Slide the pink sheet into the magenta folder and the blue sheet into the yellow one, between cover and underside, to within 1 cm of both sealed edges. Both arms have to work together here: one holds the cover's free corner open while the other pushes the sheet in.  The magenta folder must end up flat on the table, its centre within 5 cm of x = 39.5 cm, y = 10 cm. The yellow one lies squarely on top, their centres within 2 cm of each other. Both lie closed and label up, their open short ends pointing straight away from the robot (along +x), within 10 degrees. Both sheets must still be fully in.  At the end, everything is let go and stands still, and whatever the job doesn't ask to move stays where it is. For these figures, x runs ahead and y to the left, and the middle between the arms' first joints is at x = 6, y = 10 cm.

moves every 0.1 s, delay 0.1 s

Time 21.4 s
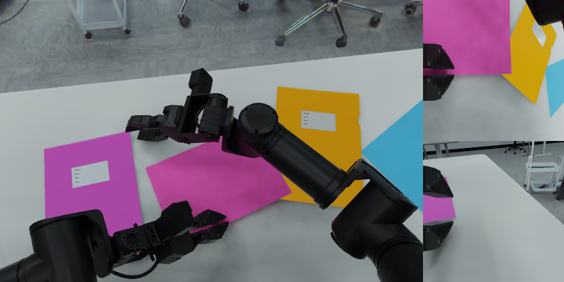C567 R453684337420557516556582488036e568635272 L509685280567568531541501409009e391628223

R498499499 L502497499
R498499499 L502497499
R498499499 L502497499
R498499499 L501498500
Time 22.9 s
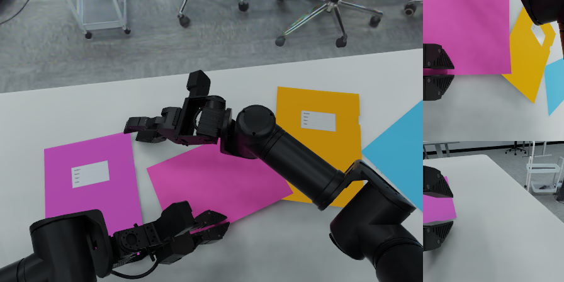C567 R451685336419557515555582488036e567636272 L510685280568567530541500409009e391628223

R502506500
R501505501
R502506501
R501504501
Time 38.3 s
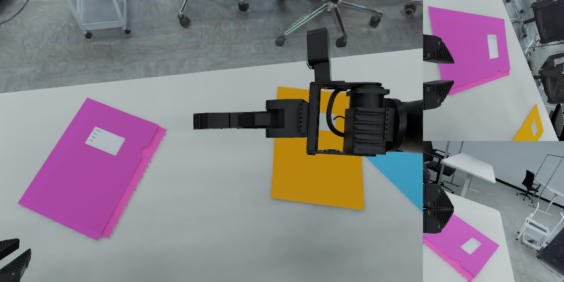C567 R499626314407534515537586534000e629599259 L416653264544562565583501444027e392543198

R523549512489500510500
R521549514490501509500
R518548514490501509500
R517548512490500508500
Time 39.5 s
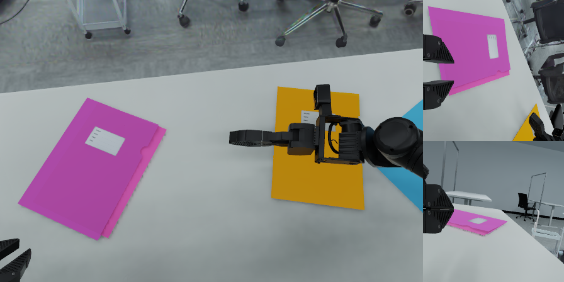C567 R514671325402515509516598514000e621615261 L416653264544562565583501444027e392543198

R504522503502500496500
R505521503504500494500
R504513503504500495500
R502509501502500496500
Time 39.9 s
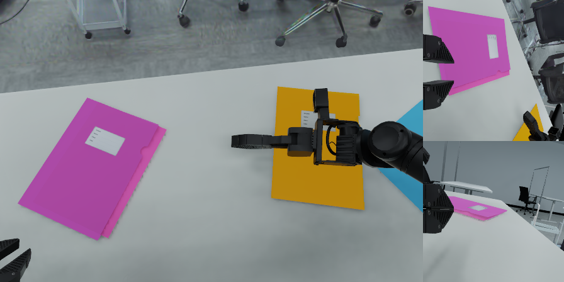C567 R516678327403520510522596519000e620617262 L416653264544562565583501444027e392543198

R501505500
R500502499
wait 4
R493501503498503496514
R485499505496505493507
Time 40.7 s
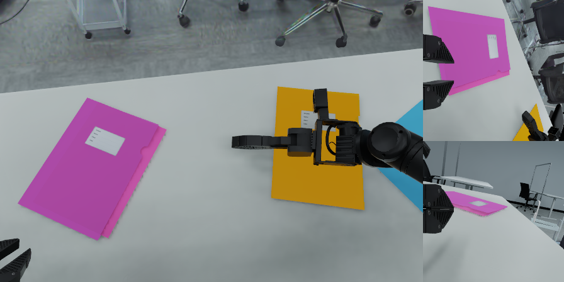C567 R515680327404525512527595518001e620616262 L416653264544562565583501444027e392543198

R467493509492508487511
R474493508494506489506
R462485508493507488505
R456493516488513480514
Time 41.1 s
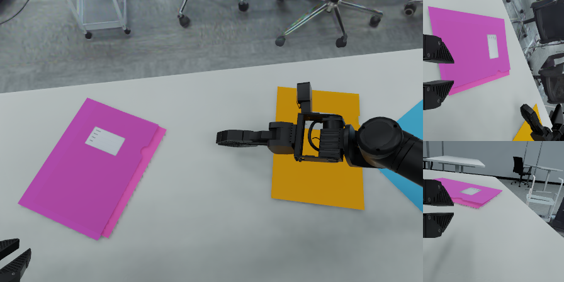C567 R506681331414546520548588503011e617616265 L416653264544562565583501444027e392543198

R455485507491508487513
R450484508491508485509
R450495516487513478512
R432486512487511481510
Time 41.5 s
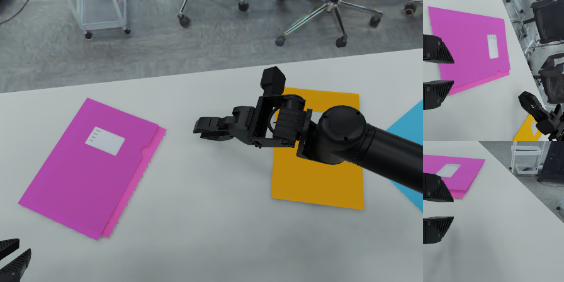C567 R491679335432570523568572483024e605618273 L416653264544562565583501444027e392543198

R447498512492508487510
R457507510496505493505
R473518508497502496500
R477518506
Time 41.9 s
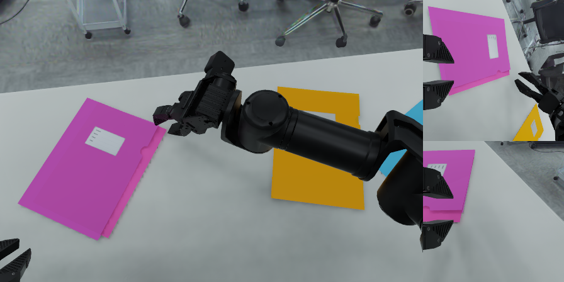C567 R470681339448583521576556468034e579619283 L416653264544562565583501444027e392543198

R487514505
R491510502
R495505501
R497502500
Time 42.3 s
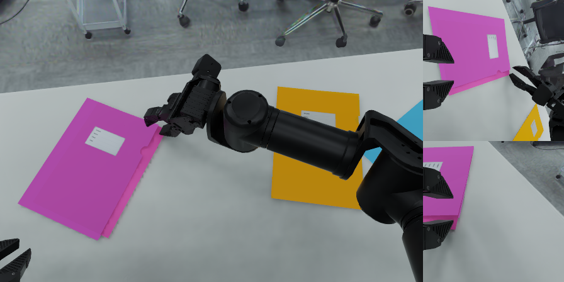C567 R466685340448583521577556468034e573619284 L416653264544562565583501444027e392543198

hold
hold
hold
hold
hold
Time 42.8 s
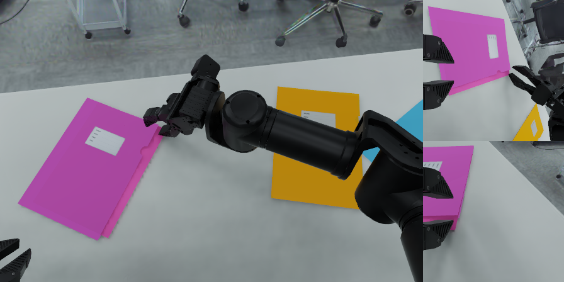C567 R466685340448583521577556468034e572619284 L416653264544562565583501444027e392543198

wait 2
R499501499
R498503499
R498504499
R499505499
R499505499
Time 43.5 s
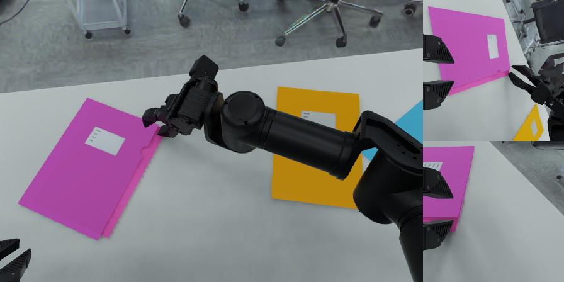C567 R465686340448583521577556468034e571620284 L416653264544562565583501444027e392543198

R498506499
R498506499
R499505498
R500505498
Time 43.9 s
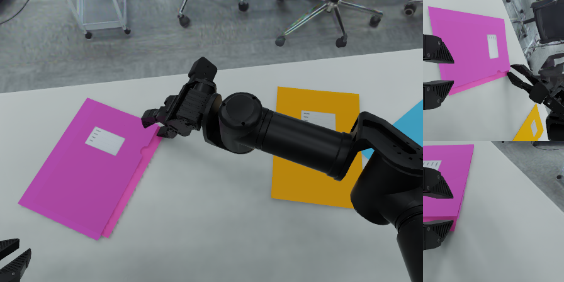C567 R465687340448583521577556468034e570620283 L416653264544562565583501444027e392543198

R500505499
R500506499
R500506498
R500506498
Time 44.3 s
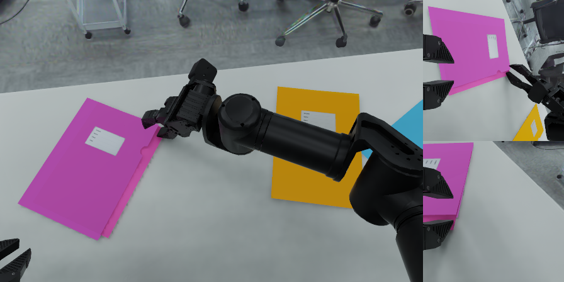C567 R465688341448583521576556468034e570620283 L416653264544562565583501444027e392543198

R500507498e500497502
R500500500
R500500500500500500500
hold
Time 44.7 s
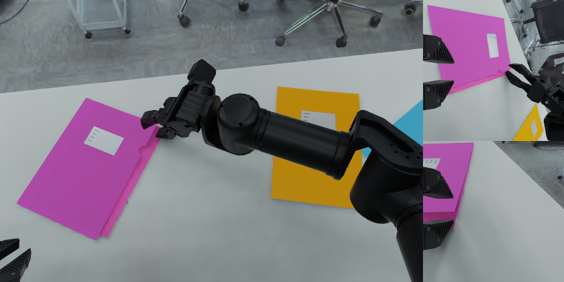C567 R464688341447582521576557469034e570619284 L416653264544562565583501444027e392543198

hold
R501502499
R501502499
hold
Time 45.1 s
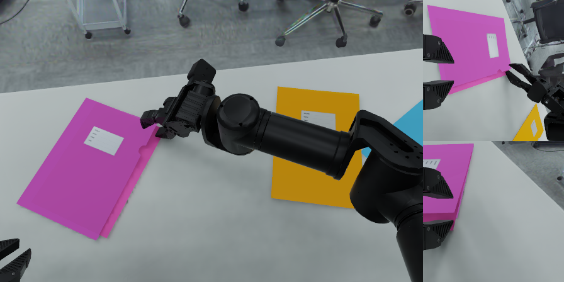C567 R463688341447582522576557468034e570619284 L416653264544562565583501444027e392543198

hold
hold
hold
hold
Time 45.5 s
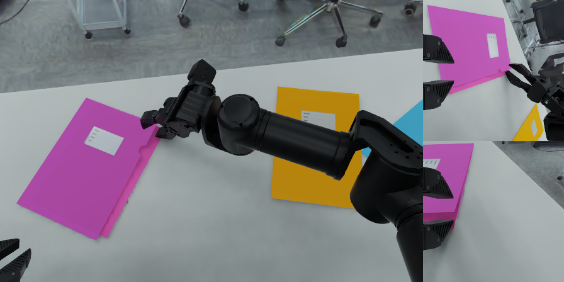C567 R464689341447582522576557468034e569619284 L416653264544562565583501444027e392543198

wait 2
R498500501
R495500501500499499500
R491500502
R489500502499498499500
R489500502
R490499503
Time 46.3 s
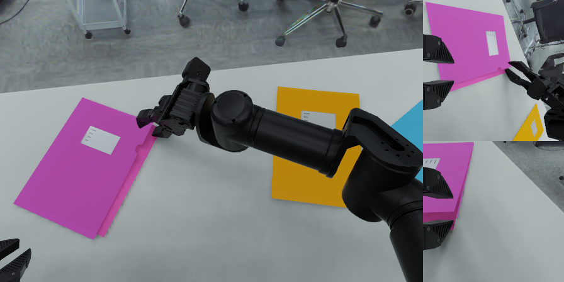C567 R461689341448583520577556469034e566618284 L416653264544562565583501444027e392543198

R490496503502500504500
R491493503504500507500
R492490503507500514500
R491486504511499521500
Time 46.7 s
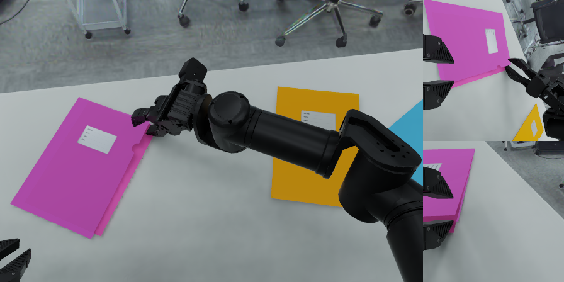C567 R457687343441577523572563472034e566619284 L416653264544562565583501444027e392543198

R491485500517496515495
R488483497523493508495
R480476493524491503489
R483478494522492498492
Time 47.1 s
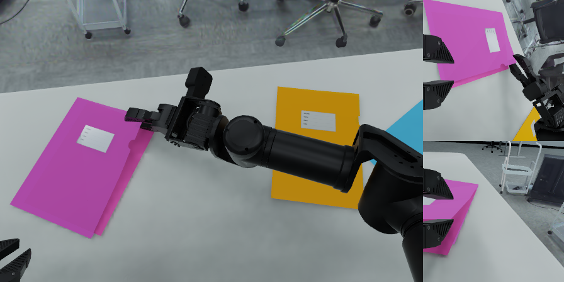C567 R451679343426555538560580501028e574623281 L416653264544562565583501444027e392543198

R482473495515494492485
R484471497508497487488
R485473500505498492486
R490483501503499496491
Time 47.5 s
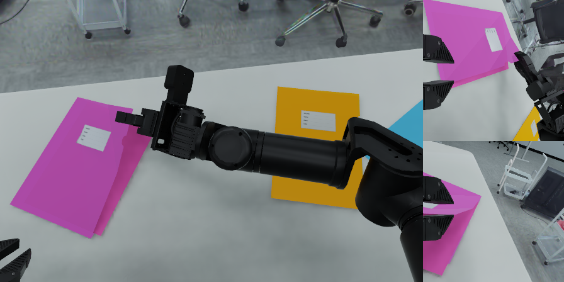C567 R446671341430558542569571516012e571620283 L416653264544562565583501444027e392543198

R497495500501500498488
R497495501501500500493
R498496501
R498496501
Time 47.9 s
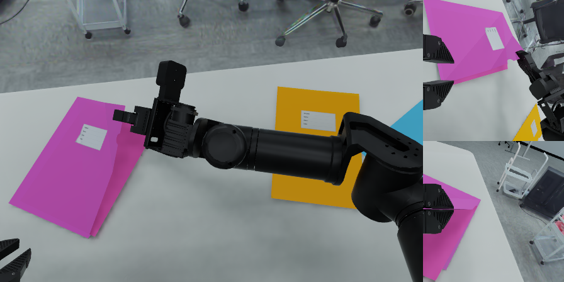C567 R446670341432559543570569516001e569619284 L416653264544562565583501444027e392543198

R498496500
R498496500
R498497500
R499498501
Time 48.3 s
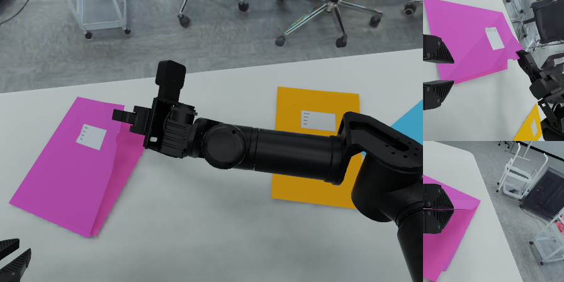C567 R445670341432559543570569516001e569618284 L416653264544562565583501444027e392543198

hold
hold
hold
R499495500
R498490498
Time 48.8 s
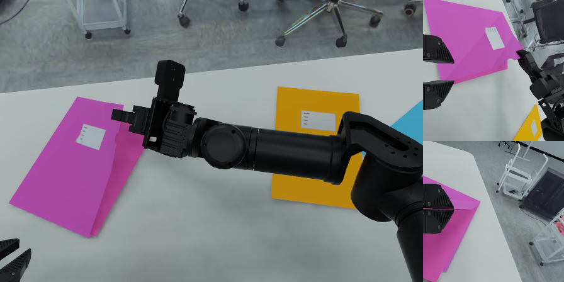C567 R445669341432559543570569516001e569618285 L416653264544562565583501444027e392543198

R496477494500500499500
R495468492500499498500
R496457489501499497500
R501454485501500496500
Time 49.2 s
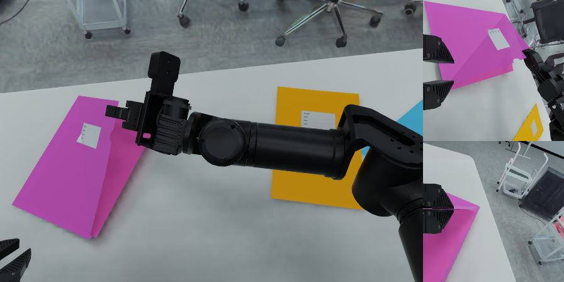C567 R445660339434561543573567516001e569615286 L416653264544562565583501444027e392543198

R507450481502498496500
R513450480502497494500
R517448481503496494500
R517446480503494494500
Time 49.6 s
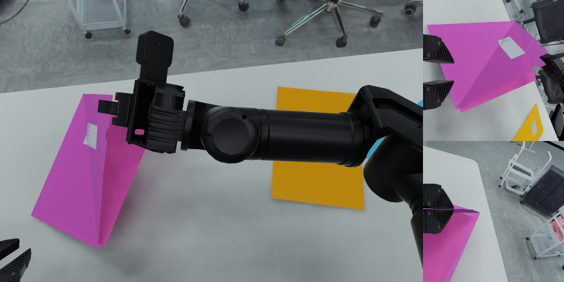C567 R450639330438566542578559520001e573604290 L416653264544562565583501444027e392543198

R520447482503493493500
R521445482504492493500
R523447481504492493500
R525450480504491492500
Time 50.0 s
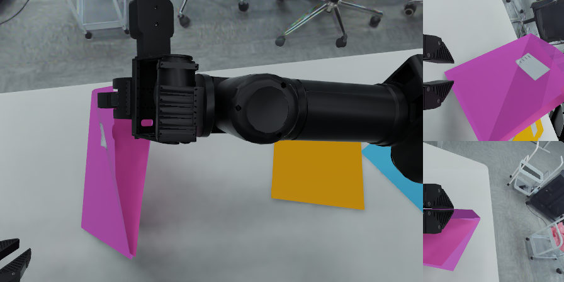C567 R459619322442572538581550531001e578592291 L416653264544562565583501444027e392543198

R524456480504491492500
R523460482504492493500
R516472487503494495500
R511480493503496497500e508476497
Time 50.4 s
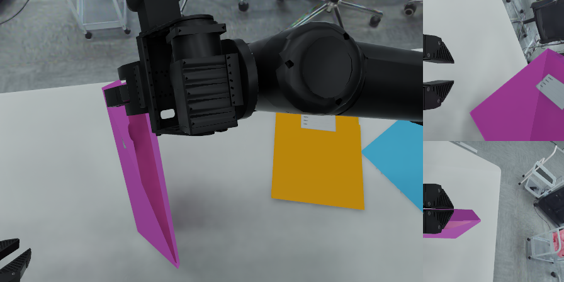C567 R468604315445576535582540542001e583581291 L416653264544562565583501444027e392543198

R506492496e506484497
R503498500
R501503499
R500502499
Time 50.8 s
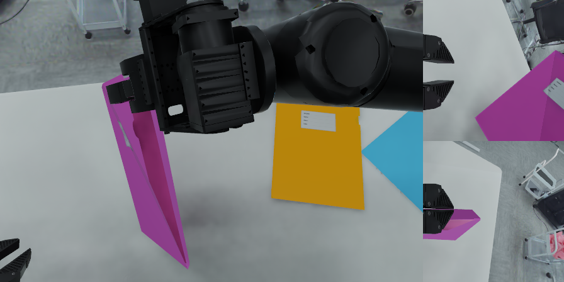C567 R469602314445576536581538544001e585577291 L416653264544562565583501444027e392543198

hold
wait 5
R506505499498499503500
R512509499496498506500
R528521500491496512500
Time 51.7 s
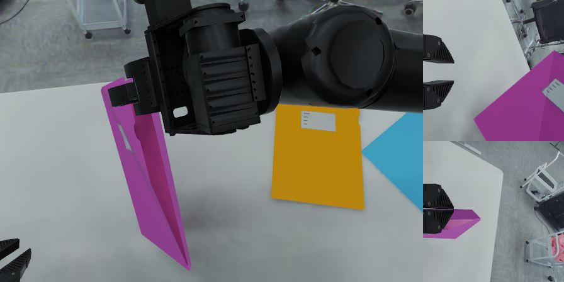C567 R471604314442574532579542545001e592581288 L416653264544562565583501444027e392543198

R538530498488493518500
R550539501485494521500
R553542501483493522500
R552545504484494520500
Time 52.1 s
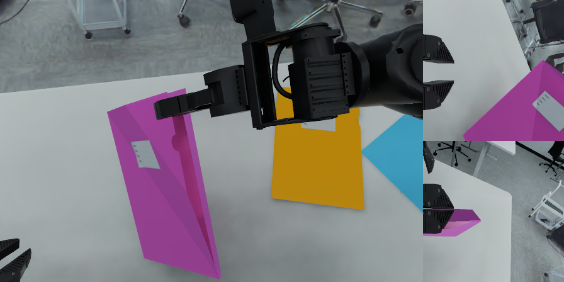C567 R487615312418557508555572543001e612593277 L416653264544562565583501444027e392543198

R548546508485496519500
R538547510487498515500
R530547514488500512500
R522545514490501511500
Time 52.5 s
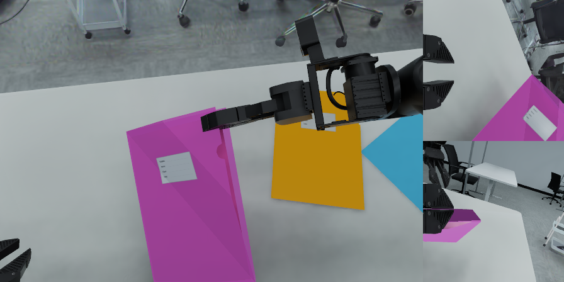C567 R500630315408538495535588532001e623601267 L416653264544562565583501444027e392543198

R520547515490501509500
R517547513490501509500
R516546514491501509500
R514544510493501506500
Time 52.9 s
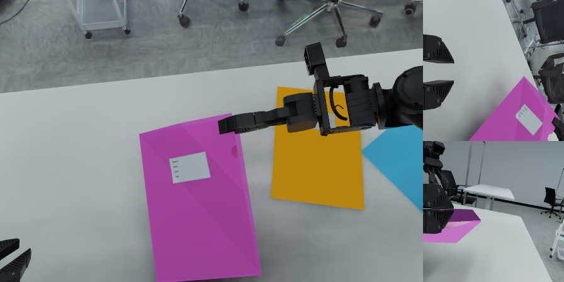C567 R509648321403521491519596519001e619609267 L416653264544562565583501444027e392543198

R512542510494501504500
R508537507497500502500
R506536505
R504531503
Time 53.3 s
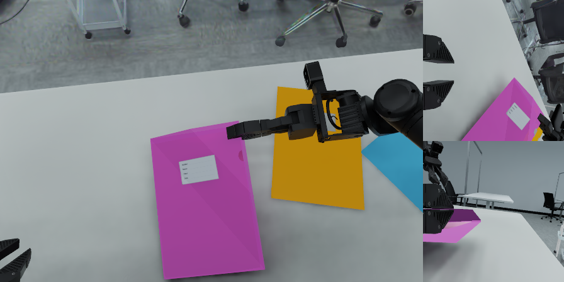C567 R512663324402517490515598514001e613614270 L416653264544562565583501444027e392543198

R504530503
R503527503
R503526503500501498500
R504522503503501495500
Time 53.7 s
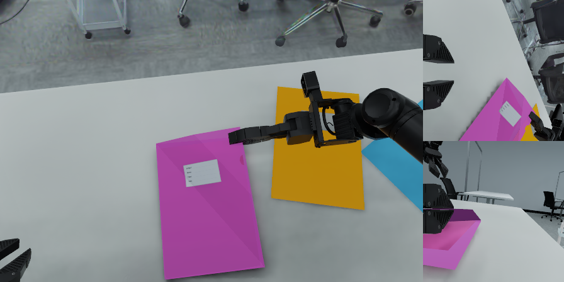C567 R514673326402518491516598514001e610617271 L416653264544562565583501444027e392543198

R505519503504500494500
R504513502503500495500
R503509502503500496500
R502504501
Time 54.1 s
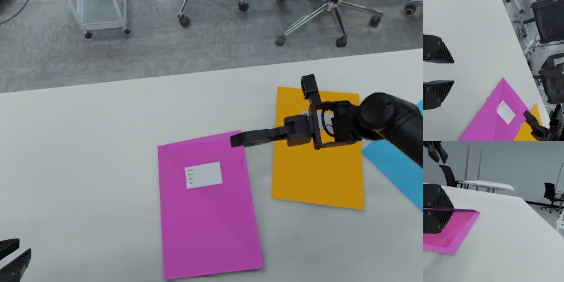C567 R515679327403525492523595519001e609618271 L416653264544562565583501444027e392543198

R502502501
R501502501
hold
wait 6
R500500500500500500514
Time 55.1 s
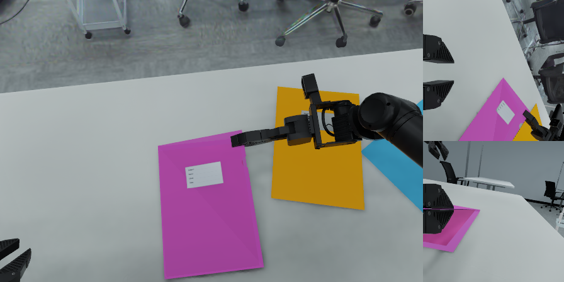C567 R515679327404526492524595520001e610618271 L416653264544562565583501444027e392543198

R500500500500500500506
hold
hold
hold
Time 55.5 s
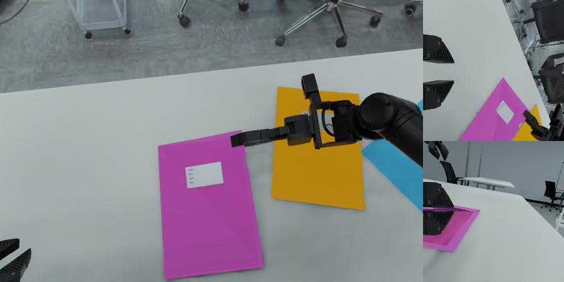C567 R515679327404526492524595520004e610618271 L416653264544562565583501444027e392543198

hold
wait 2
R503499500500500500507
R506498500500500500507
R515495501500500500508
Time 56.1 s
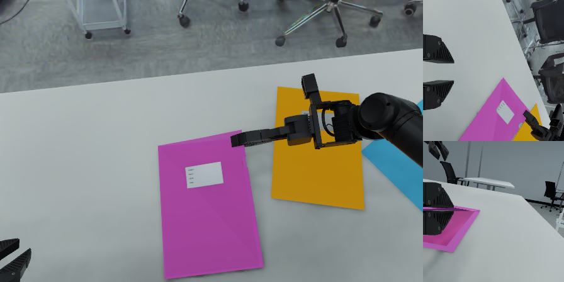C567 R516679327404525492523595520007e610617271 L416653264544562565583501444027e392543198

R523492501500500500505
R529485503500502499500
R532479503500502498500
R539477505500508492500
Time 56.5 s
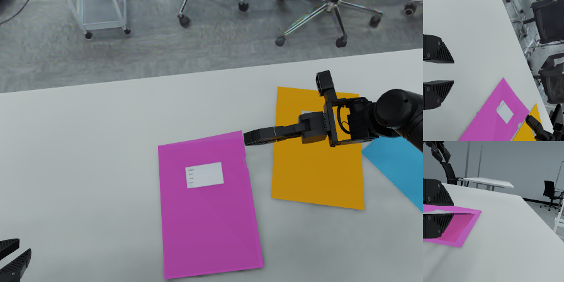C567 R527674327404527493525595519012e617612267 L416653264544562565583501444027e392543198

R545480509499515487500
R558490508499521480505
R564501508498526474505
R567503506498528473506
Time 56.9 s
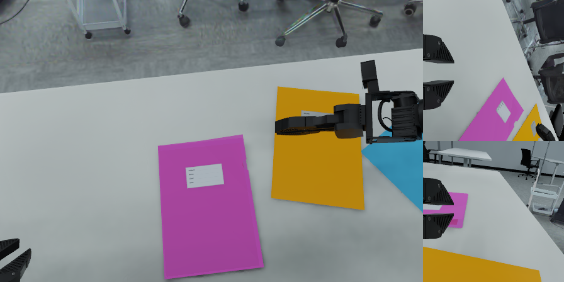C567 R549671334418554521556583506015e631601254 L416653264544562565583501444027e392543198

R566504504498528473500
R566504504497528473505
R564504504497528473500
R563505505497528473506
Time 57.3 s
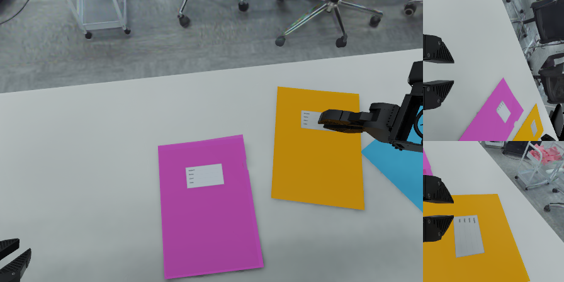C567 R575673339455578545579558479019e640591241 L416653264544562565583501444027e392543198

R560505504497527473500
R561505506498527473506
R558504508498527474500
R555507507498525476505
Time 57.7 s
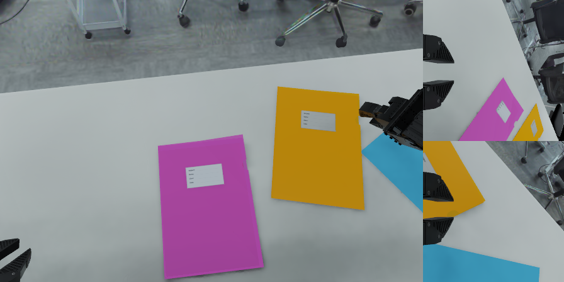C567 R607674343519585549577518439026e638594244 L416653264544562565583501444027e392543198

R553509508498524478500
R544514507498517485500
R535518507499510491500
R530520503500505495500
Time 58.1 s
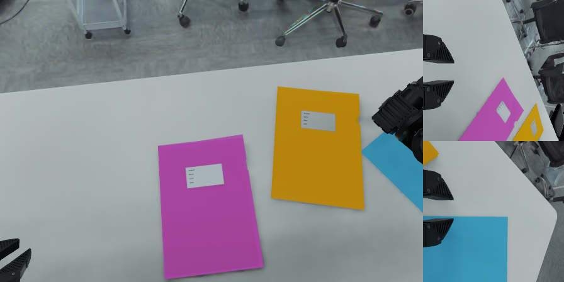C567 R626679347550577540561501421029e633602252 L416653264544562565583501444027e392543198

R522522501
R516517499
R510511499
R504506499
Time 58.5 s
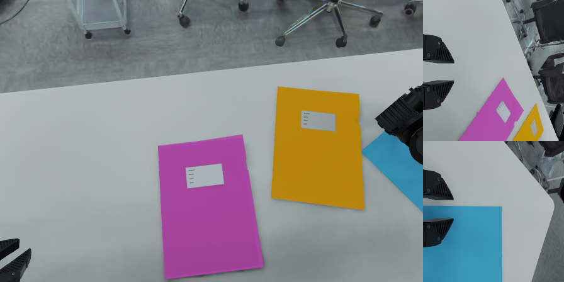C567 R632685349551576540560501420029e632604253 L416653264544562565583501444027e392543198

R501504498
R500502499
R499502499
R499502498
R500502499
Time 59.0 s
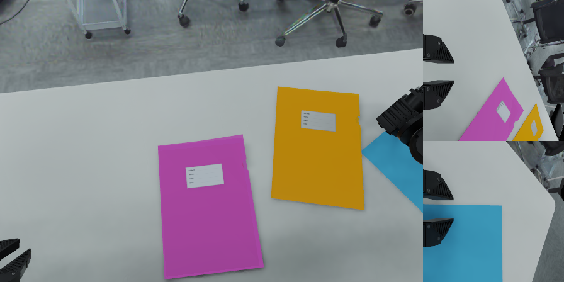C567 R633686348551576539560500420029e632604253 L416653264544562565583501444027e392543198

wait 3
R499502499
R499504499
R499504500500499500500
R499504501
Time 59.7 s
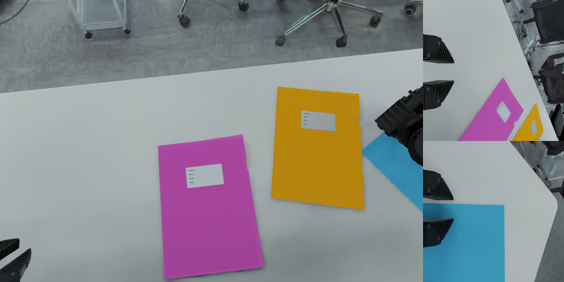C567 R633687348551577539561500421029e632605253 L416653264544562565583501444027e392543198

R500504500
R500505500
R501502501
R501502501
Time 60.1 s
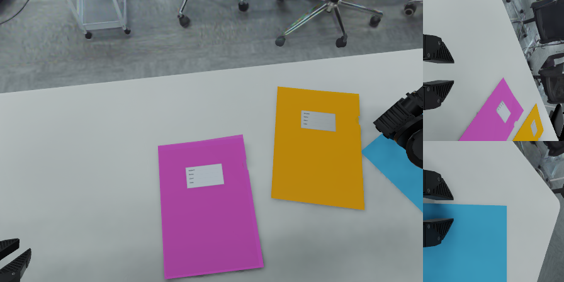C567 R633689348551577539561500421029e631605253 L416653264544562565583501444027e392543198

R500503501
R500504500
R500505500
R500504500
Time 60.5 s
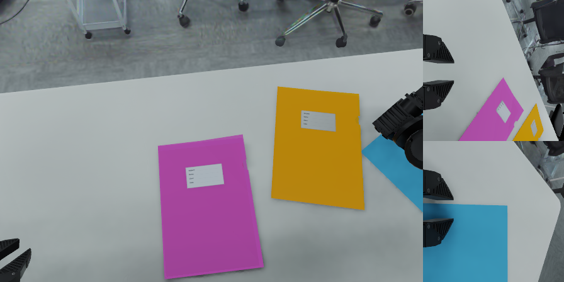C567 R633689348551576540561500421029e631606253 L416653264544562565583501444027e392543198

R500500500
hold
R500499500
hold
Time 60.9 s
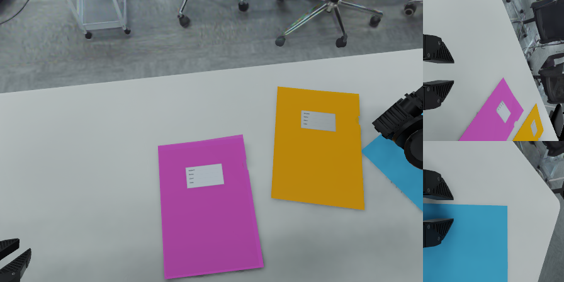C567 R633690348551576540561500421029e631606253 L416653264544562565583501444027e392543198

hold
hold
R500500500500500500485
R500500500500500500485
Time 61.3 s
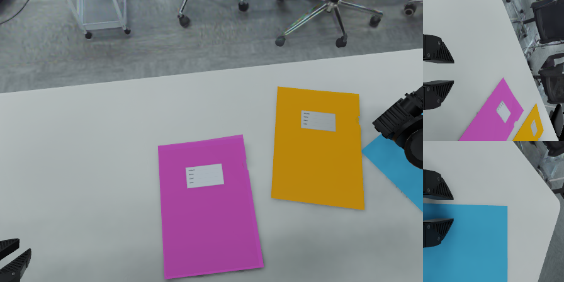C567 R633689348551576539561500421026e631606253 L416653264544562565583501444027e392543198

R500499500501500500481
R500500500500500500487
R501500499500500500486
R501498499500500500492
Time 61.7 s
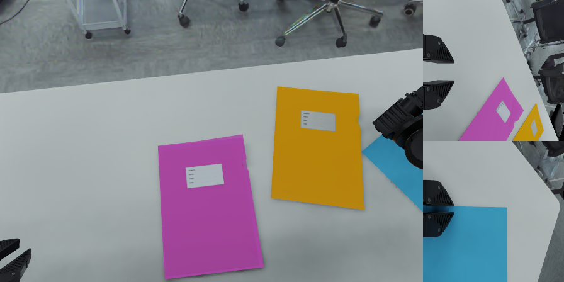C567 R633689349551576540561500421009e631605253 L416653264544562565583501444027e392543198

R499491499500499500492
R496484499500498500492
R486477496501492500493
R478474493502486500492
